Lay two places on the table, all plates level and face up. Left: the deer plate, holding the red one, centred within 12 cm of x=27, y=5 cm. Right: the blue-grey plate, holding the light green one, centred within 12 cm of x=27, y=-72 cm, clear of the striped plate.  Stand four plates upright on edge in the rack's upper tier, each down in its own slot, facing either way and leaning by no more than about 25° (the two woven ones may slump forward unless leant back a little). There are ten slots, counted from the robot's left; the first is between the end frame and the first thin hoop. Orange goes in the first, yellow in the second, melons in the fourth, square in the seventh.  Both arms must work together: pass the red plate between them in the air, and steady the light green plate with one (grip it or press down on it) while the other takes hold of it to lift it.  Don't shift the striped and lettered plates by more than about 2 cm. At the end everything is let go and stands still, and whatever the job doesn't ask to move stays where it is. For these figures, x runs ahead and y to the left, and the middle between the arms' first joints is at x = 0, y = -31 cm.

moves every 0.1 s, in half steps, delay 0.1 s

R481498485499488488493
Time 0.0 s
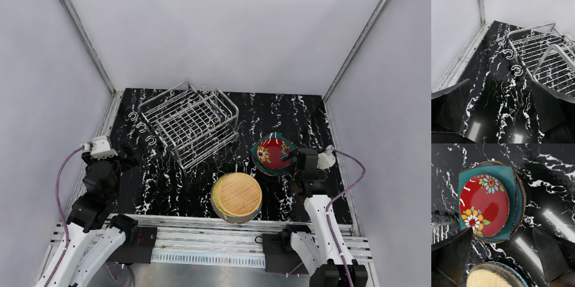C559 R583713351530565570562543434087 L418678353479516596597492523087

R463496470497476476493
R450494456496468464486
R451492448496466456491
R467496445496470452486
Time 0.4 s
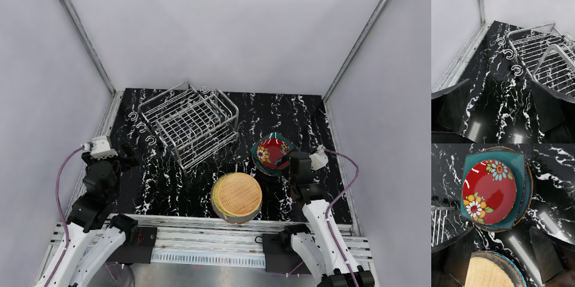C559 R575712348524563574573538444075 L418678353479516596597492523087

R477500445494472450492
R485500447494472448486
R490498448496472448492
R494496452496472448487
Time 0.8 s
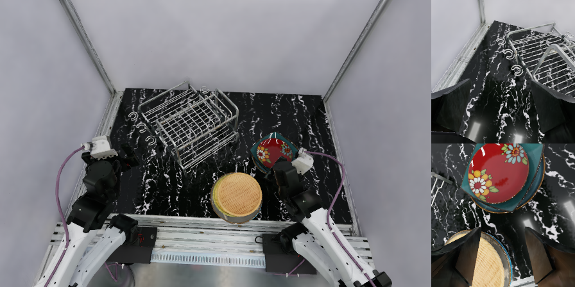C559 R566711341519560578590522462059 L418678353479516596597492523087

R498492454498472448492
R502488456498472448487
R500482458500472450492
R498476462502470452487
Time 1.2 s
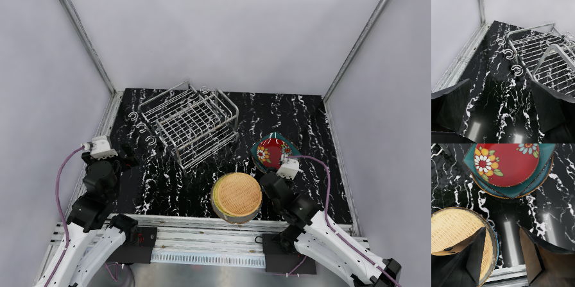C559 R561712334514559579598501482045 L418678353479516596597492523087

R496470464504470454492
R496470466506470454487
R494472466506470454492
R492474468506470454487
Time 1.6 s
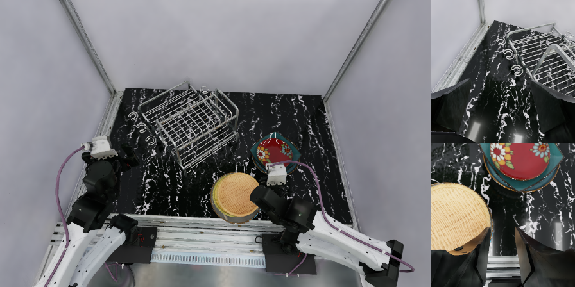C559 R556709328507558581598483504030 L418678353479516596597492523087

R488474469508470458492
R484474469510470459493
R481476469510470461500
R477476469512470461500
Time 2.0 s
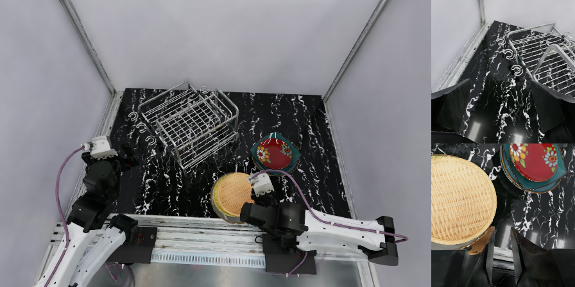C559 R550708321500559580589464527019 L418678353479516596597492523087

R473476471514468463500
R471478471516468463500
R469480473516466465500
R469482475518466467500
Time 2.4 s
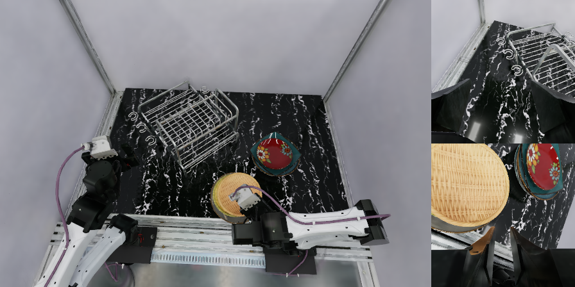C559 R544709314496560580572447543019 L418678353479516596597492523087

R467484476520464467500
R469488475522464465500
R471490477522462463500
R477494481524462461500
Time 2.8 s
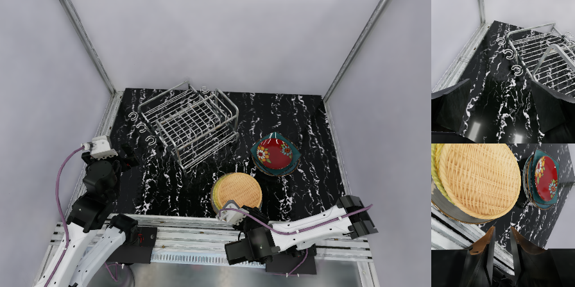C559 R538711308491558581553435554019 L418678353479516596597492523087

R483496483526462461500
R491500484528462461500
R499504486530462459500
R512508491530464459500
